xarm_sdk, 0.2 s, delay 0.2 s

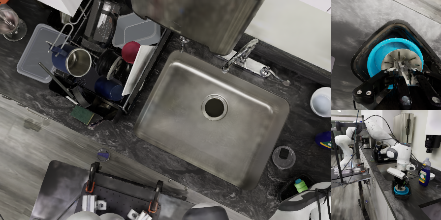R 275 -689 59, -2 3 -100, -22 98 3, 15. Camera 307 -116 1304, 14 4 -99, 28 -96 0
arm.set_servo_cartesian([274.7, -689.3, 58.7, 178.1, -0.7, -167.4])
arm.set_gripper_position(144)

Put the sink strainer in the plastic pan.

arm.set_servo_cartesian([276.1, -701.5, 36.6, 179.6, -0.3, -167.4])
arm.set_gripper_position(0)
